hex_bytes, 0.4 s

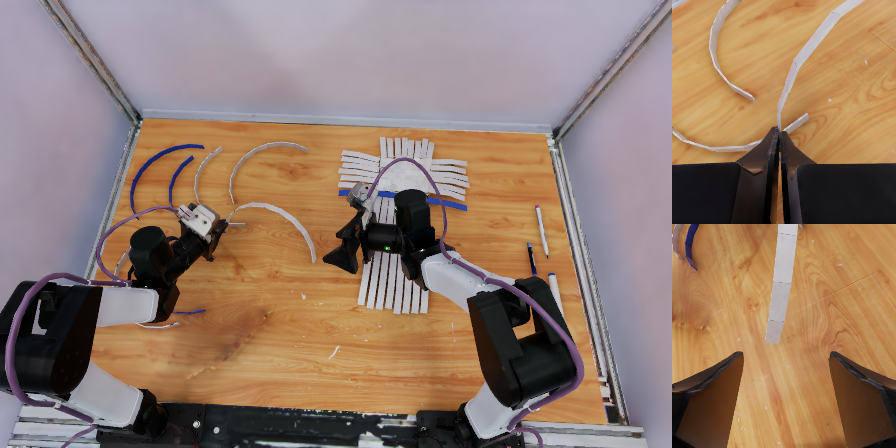R -4 769 299, -92 31 24, 35 36 87, 69. L -255 796 361, 51 28 82, 81 17 -56, 1. Camera 855, 0 91 41, 100 0 0

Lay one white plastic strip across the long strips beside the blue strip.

7EB7FE8B97F280281531B80B82A85483F8957F4FFF
